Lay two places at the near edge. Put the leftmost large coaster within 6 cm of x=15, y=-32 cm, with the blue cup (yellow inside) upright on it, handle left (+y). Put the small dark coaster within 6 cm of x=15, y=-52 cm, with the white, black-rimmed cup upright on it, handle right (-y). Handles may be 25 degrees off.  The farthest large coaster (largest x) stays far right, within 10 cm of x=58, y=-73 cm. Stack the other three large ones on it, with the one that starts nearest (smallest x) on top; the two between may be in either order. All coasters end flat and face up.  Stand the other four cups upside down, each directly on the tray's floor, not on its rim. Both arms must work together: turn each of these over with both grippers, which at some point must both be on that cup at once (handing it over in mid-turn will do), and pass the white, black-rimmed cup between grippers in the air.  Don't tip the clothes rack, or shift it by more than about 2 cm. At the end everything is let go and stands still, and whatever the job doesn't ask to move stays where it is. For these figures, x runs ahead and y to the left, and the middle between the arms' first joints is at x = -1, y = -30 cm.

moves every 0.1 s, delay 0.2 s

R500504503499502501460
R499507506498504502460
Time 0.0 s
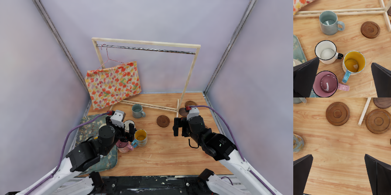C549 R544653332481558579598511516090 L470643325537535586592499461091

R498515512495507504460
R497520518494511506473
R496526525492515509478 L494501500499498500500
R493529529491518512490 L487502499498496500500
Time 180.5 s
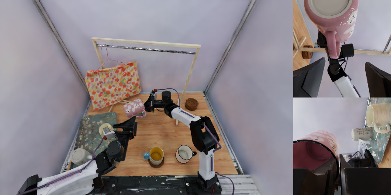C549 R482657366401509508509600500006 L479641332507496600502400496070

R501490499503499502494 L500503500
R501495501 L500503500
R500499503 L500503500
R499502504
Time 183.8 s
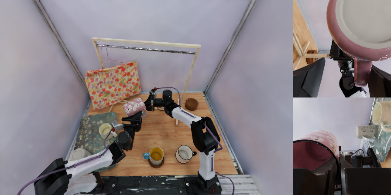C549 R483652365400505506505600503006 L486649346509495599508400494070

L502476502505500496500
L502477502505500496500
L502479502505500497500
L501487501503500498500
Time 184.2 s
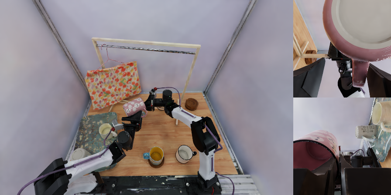C549 R483652365400505506505600503006 L486648347509494599507400493070

L500494500
hold
hold
hold
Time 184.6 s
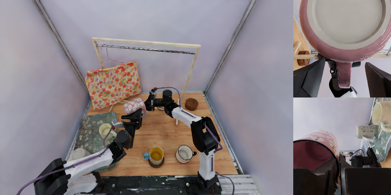C549 R483652365400505506505600503006 L487643347509490599504401490070

L500501500500500500460
L500501500500500500460
L500501500500500500460
L500501500500500500469
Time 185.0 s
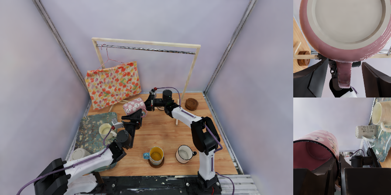C549 R483652365400505506505600503006 L487643347509490599504401490046

L500501500500500500473
L500501500500500501486
R501503500 L499502500500500502486
R501503500 L499503500500500502486
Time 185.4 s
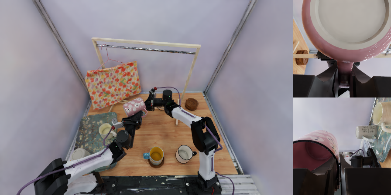C549 R483652365400505505505600504006 L487643347509490599503401489015

R500503500 L499503500
R500503499 L499502500
R500503500 L499502500
R500503500 L499502500
R500503500 L499502500
R500503499 L499502500
R500503499 L499502500
R500503499 L499503500
R501503499 L499502500
R501503499 L500502500
R501503499 L500502500
R500503499 L499502500
R500503499 L500502500
R500503499499500499540 L500502500
R500503499499500499540 L499502500
R500502499499500499540
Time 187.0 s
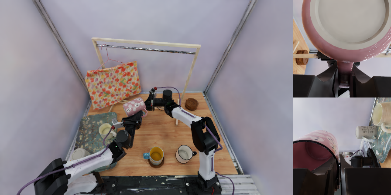C549 R483652365400505506505600504009 L487643347510490599504401489015

R500502500500500500513 L500490499501500492490
R500501501501501500509 L501484499502500490490
R500500501 L501484499502500489490
L501484499502500490490
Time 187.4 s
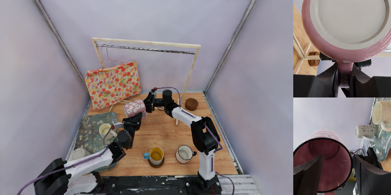C549 R483652365400505505506600503054 L486648347510494599513401492015

L501485499503500491490
L500486500503500493490
R503501502 L500487500503500495490
R506501504 L500490500502500497490
